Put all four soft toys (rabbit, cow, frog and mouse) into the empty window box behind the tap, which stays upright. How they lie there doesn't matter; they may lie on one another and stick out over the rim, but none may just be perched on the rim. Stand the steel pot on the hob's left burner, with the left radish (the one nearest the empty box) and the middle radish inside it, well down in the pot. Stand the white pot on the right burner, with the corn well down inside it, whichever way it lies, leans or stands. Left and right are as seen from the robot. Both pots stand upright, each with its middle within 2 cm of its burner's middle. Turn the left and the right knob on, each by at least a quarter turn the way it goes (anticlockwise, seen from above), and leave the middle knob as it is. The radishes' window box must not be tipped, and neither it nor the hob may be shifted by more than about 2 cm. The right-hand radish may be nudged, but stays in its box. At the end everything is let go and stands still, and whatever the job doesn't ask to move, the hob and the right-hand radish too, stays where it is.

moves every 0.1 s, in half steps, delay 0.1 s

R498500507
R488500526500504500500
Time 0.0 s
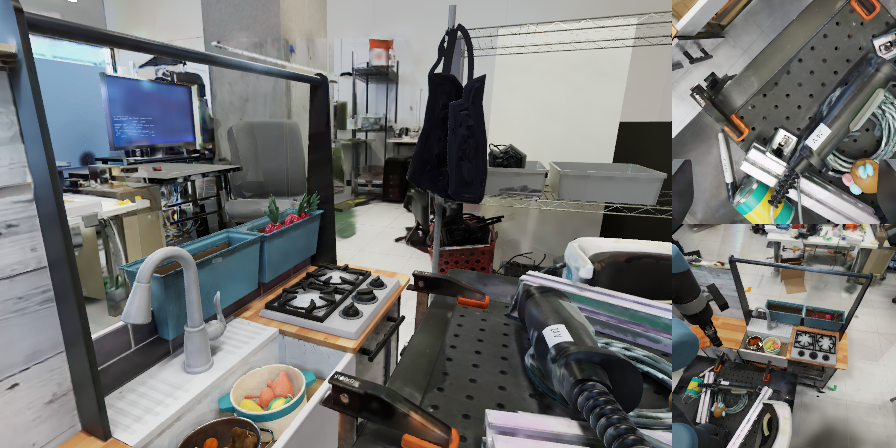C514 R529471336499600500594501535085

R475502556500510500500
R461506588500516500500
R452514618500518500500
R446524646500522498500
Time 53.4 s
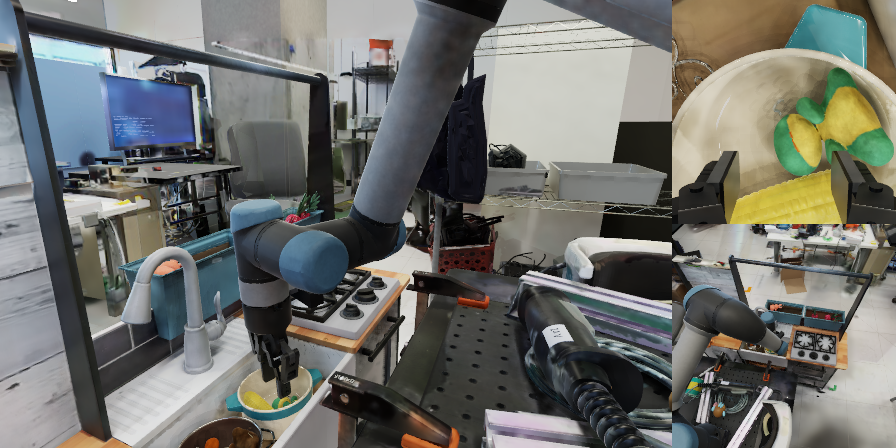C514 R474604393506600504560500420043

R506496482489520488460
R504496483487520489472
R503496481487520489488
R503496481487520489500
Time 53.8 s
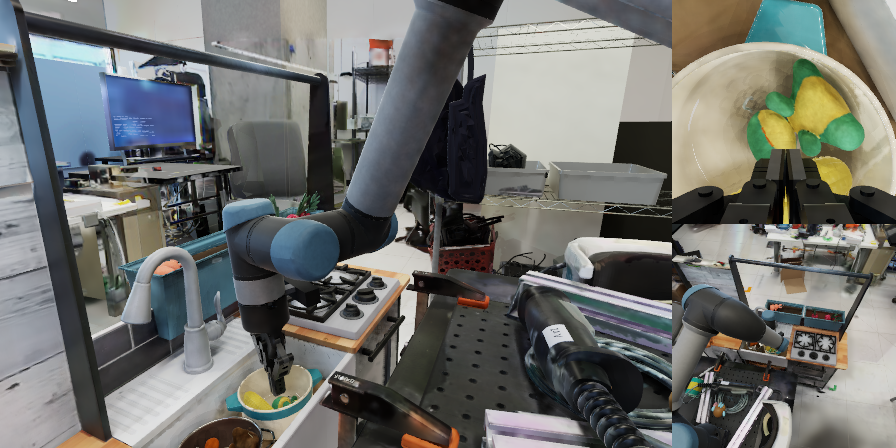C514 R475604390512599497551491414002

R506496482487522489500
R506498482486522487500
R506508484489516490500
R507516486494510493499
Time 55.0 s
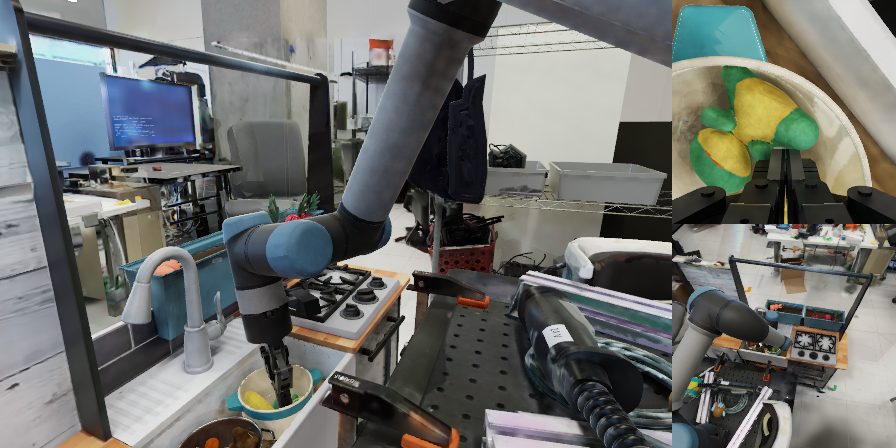C514 R479609386519597484537478410001

R518514512498496500499
R516512513
R513510511498496500499
R514510513498496499499
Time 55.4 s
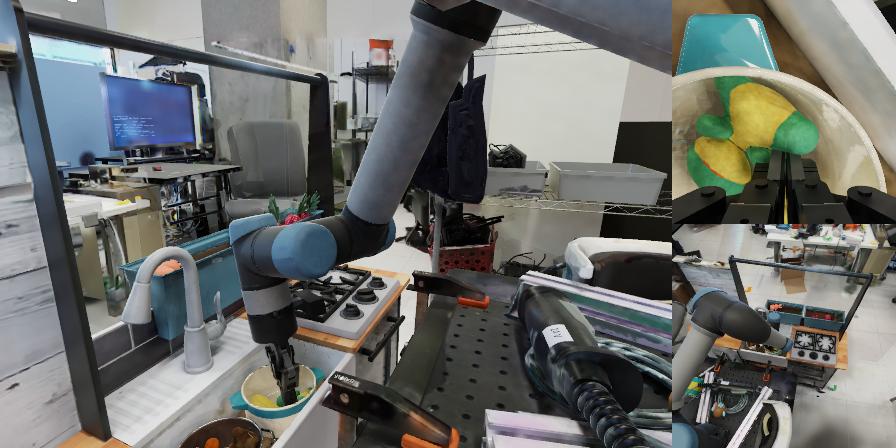C514 R481610389519597484539478411001

R507490511
R502474510
R494468508500496502499
R491474506503494503499
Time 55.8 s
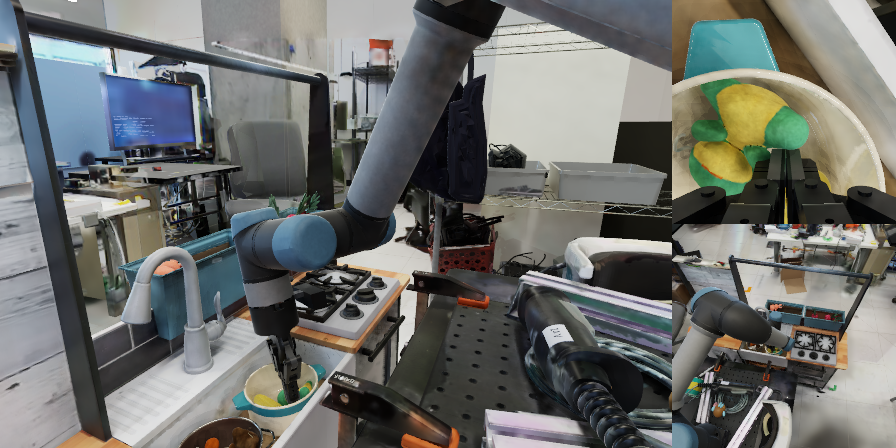C514 R481607391519597484541477412001

R489486507506486509499
R491492504507484511499
R493498504507480513499
R494498501504486509499
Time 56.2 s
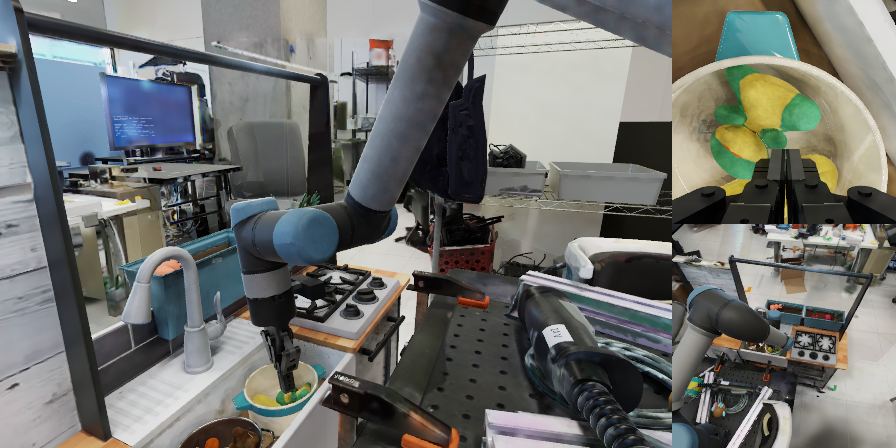C514 R479604392515598489549483415001

R494498501504488507540
R494500500504490507540
R494500500504488507540
R494500500504488507532
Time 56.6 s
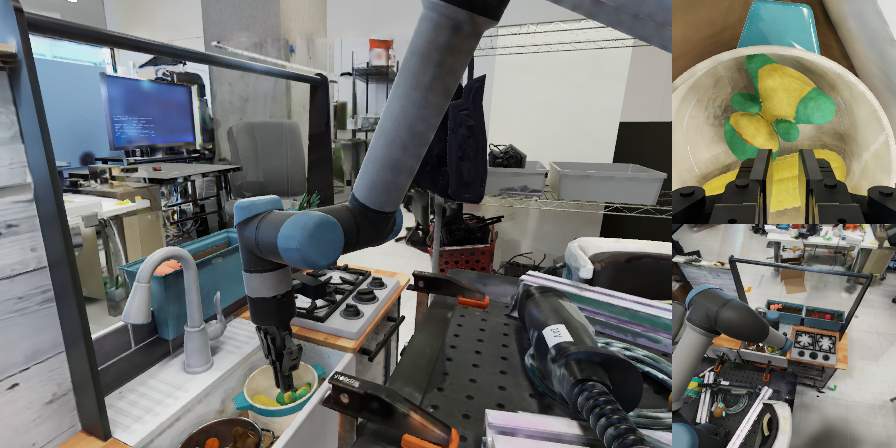C514 R478604393510599493557489419027

R494500501503490505519
R496500501503490505507
R498500500503494503500
R498502499501492504500
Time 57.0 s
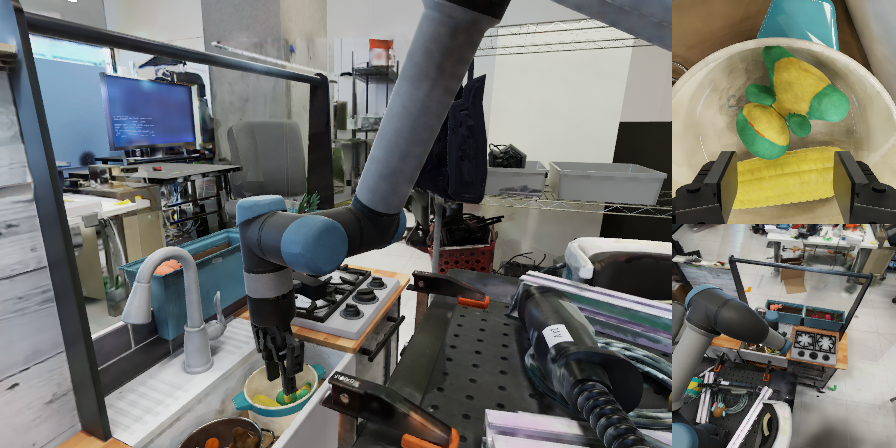C514 R476603393507600495562492422046

R496502499501494506500
R496502499503490505500
R498502500503492505500
R498500500503492505500
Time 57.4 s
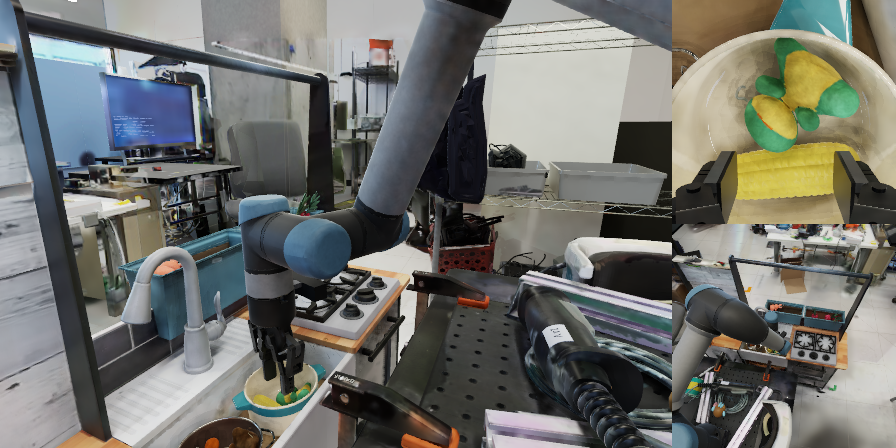C514 R475603393504600498566496425046

R498500500501492506500
R496502501503492505500
R497502503503492505500
hold
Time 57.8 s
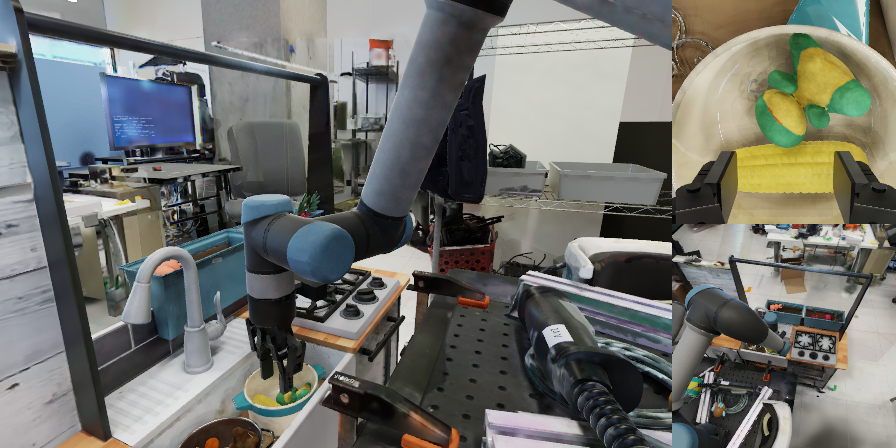C514 R474603394501600500570499428046

R503504497
R505504497
R504504499
hold
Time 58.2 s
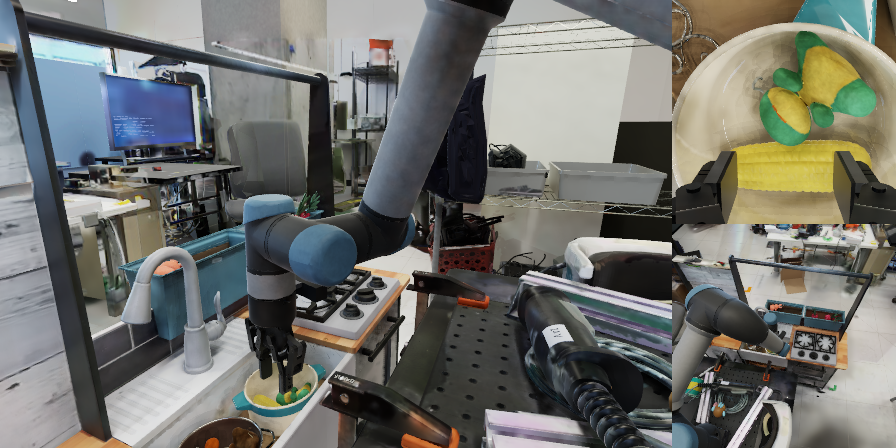C514 R474603394499600500571501429046

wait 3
R506502500505514495495
R509502502510528489495
R511504503513538486495
R511504503511538487500
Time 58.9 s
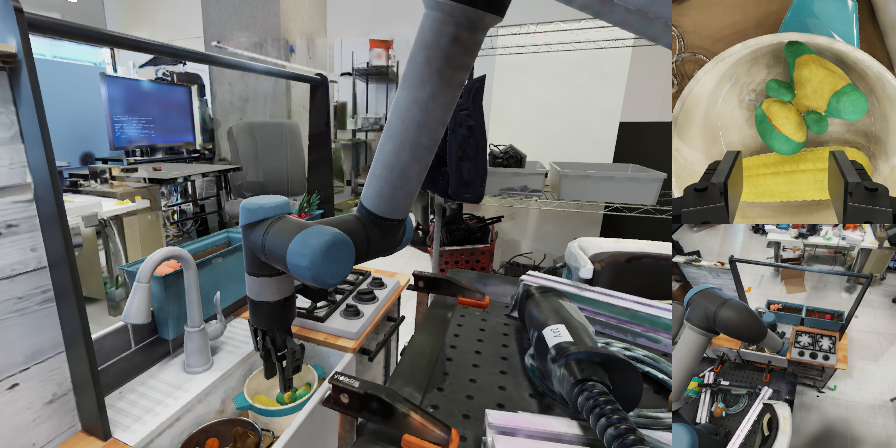C514 R475603394504600504563501422041

R511504501512538489500
R509502502514538488500
R507504502514536488500
R507504502513536486500
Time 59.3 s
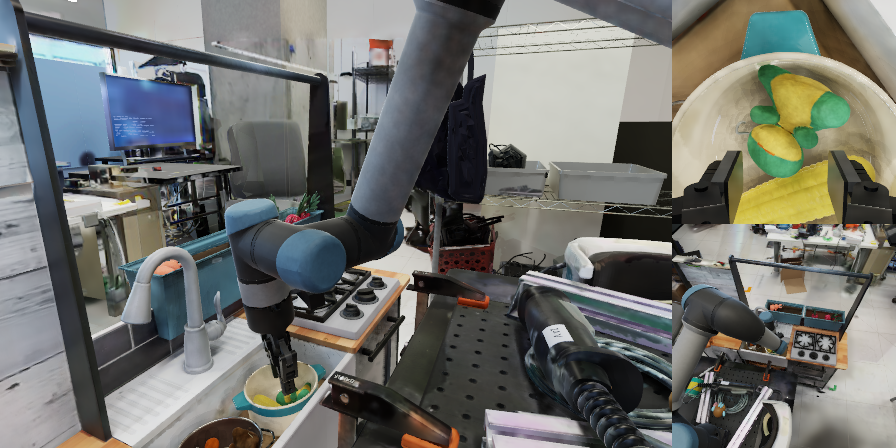C514 R478603395514598511540504408041

R507512502508522492500
R504516501503510497500
R502518501
R502516501
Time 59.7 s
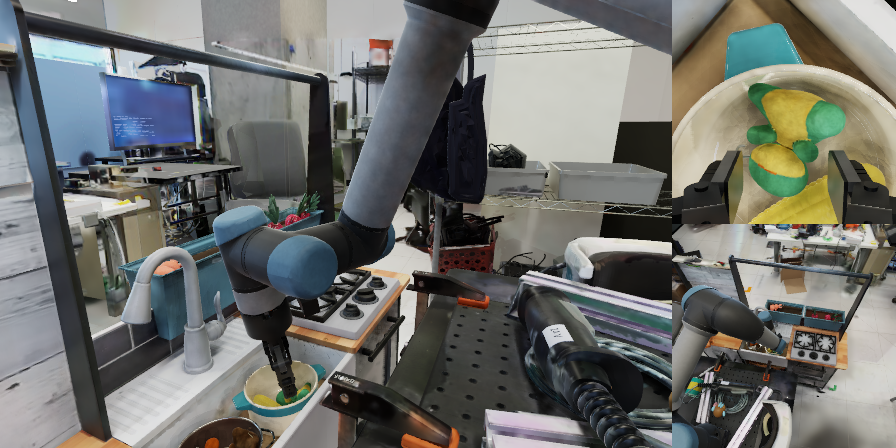C514 R479606395518598512530506405041

R502516501
R502516501
R500514502
R501508504
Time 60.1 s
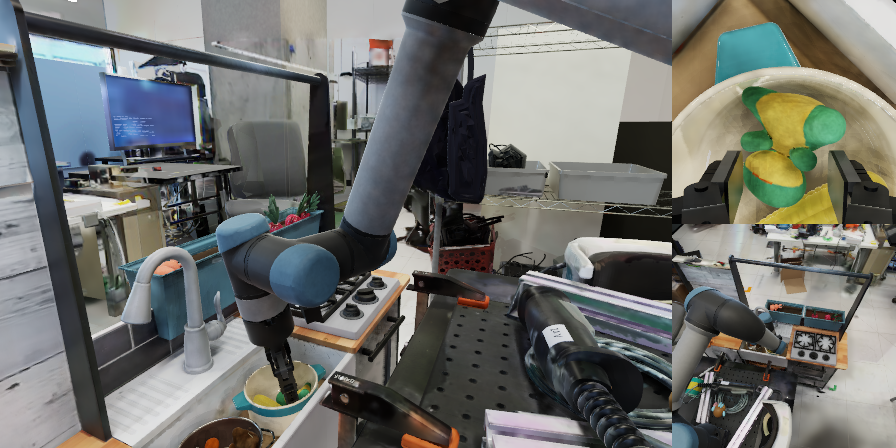C514 R480608395518598512531506405041

R501508504
R501508504
R500512502
R500510502
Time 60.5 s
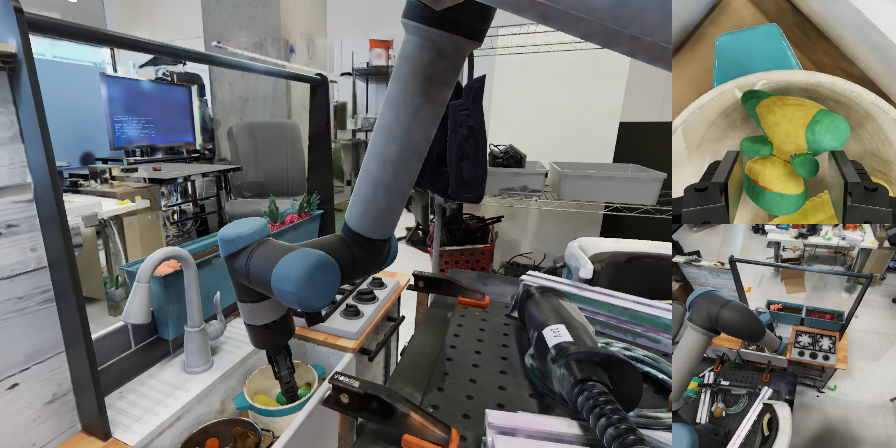C514 R480610396518598512531506405041

R500508502
R499506502
R499506502
R499506502
